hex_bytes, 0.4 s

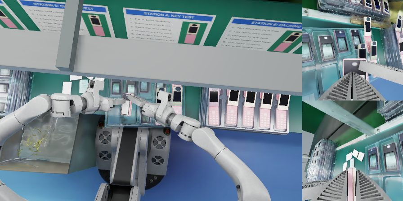R -95 1127 189, -73 51 46, 59 80 5, 16. L -135 1128 173, 57 80 17, 81 -54 -22, 0. Camera 1328, 0 99 15, 100 0 0

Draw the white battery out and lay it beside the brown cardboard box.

80A8097FE800800800FFF8507F37FC800800800FFF
